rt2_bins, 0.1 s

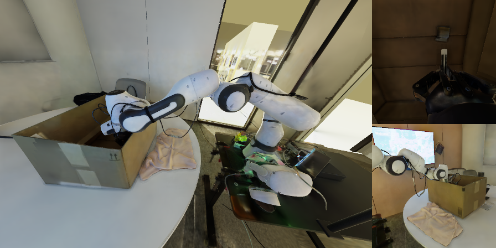R 777 136 58, 0 -3 -100, -100 -6 0, 16. Camera 454 536 553, 4 -85 -53, -98 -13 14

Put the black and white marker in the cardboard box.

0 128 128 126 128 128 127 255
